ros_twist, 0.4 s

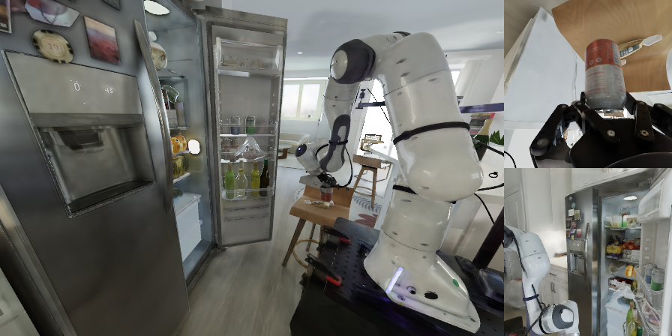R 283 -450 827, -32 -67 -66, 93 -37 -8, 66. Camera 133 544 1203, 55 -77 -31, -81 -59 3

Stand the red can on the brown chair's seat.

twist: {linear: {x: -0.066, y: -0.030, z: -0.095}, angular: {x: 0.02, y: 0.00, z: -0.22}}
gripper: {position: 0.026}
